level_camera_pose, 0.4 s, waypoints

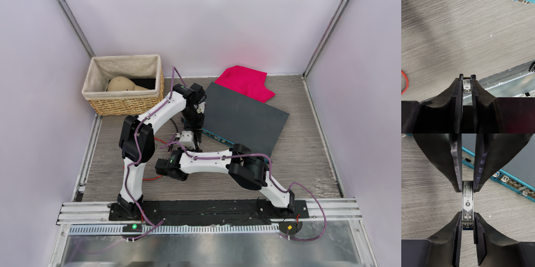R -35 863 410, 28 42 86, 94 -31 -15, 13. L -33 845 458, 28 95 -14, 94 -30 -16, 12. Camera 951, -2 87 50, 100 3 0
R491716353528542586594469485013 L492711365528595486594470484012

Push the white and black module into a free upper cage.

R491715353527541587594470484000 L492711364528595486594470484026
